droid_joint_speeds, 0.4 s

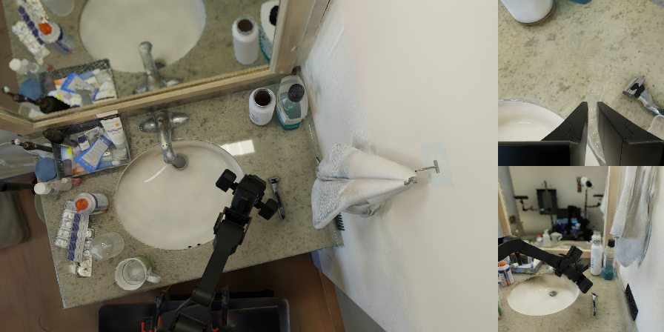R joints -36 112 72 -10 1 13, 397 -298 93, 49 -39 -78, -73 -67 -12, 5. Camera 358 -273 1400, 7 -2 -100, -24 -97 0

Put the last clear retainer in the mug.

[0.35, -0.67, -0.42, -0.51, -0.20, 0.19, 1.00]
